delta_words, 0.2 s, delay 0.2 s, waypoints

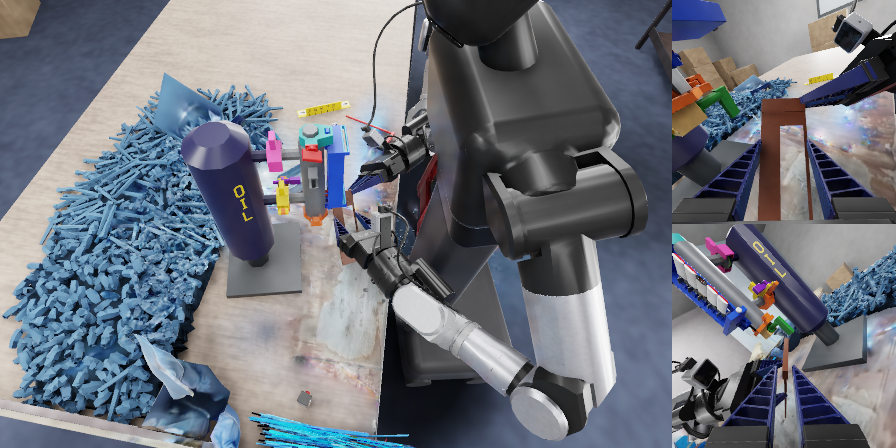R 40 734 558, -76 -13 -64, -53 69 49, 21. L 29 759 496, -48 14 87, 86 28 43, 59. Camera 887, 0 85 53, 100 0 0

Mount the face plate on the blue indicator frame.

R left 1 tipleft 1 open 1 L left 1 up 1 ccw 2 tipleft 2 close 40
